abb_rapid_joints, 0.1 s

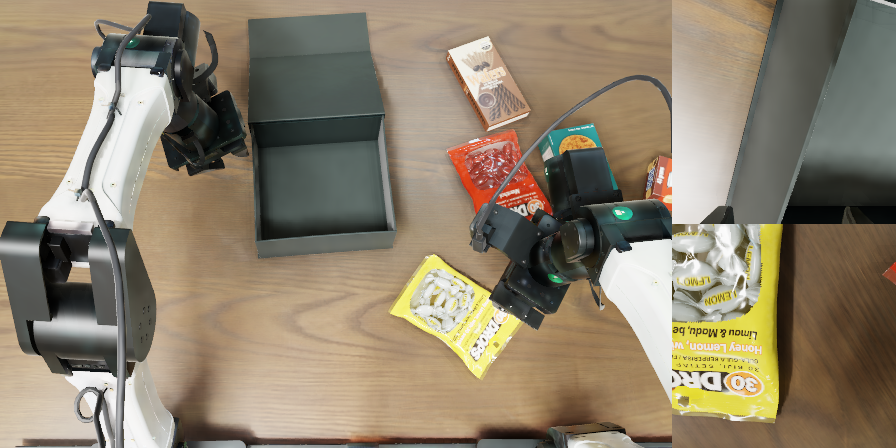R joints 7 78 53 -59 -9 -51, 235 -200 112, 8 15 -99, 85 -53 -1, 89. L joints -5 114 97 -68 18 -24, 395 172 132, 6 -30 -95, 32 -90 30, 34. Camera 34 47 903, 33 -2 -95, -1 -100 2
T_ROB_R: MoveAbsJ [6.8,78.3,53.3,-59.3,-8.6,-51.2], vmax, fine, tool0;
T_ROB_R: g_MoveTo 88.6;
T_ROB_L: MoveAbsJ [-4.5,114.0,96.7,-68.4,17.7,-23.5], vmax, fine, tool0;
T_ROB_L: g_MoveTo 34.2;

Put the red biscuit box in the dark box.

T_ROB_R: MoveAbsJ [-7.9,85.8,63.4,-62.6,-8.8,-72.4], vmax, fine, tool0;
T_ROB_R: g_MoveTo 89.4;
T_ROB_L: MoveAbsJ [5.2,115.7,93.6,-60.6,38.9,-32.9], vmax, fine, tool0;
T_ROB_L: g_MoveTo 40.6;
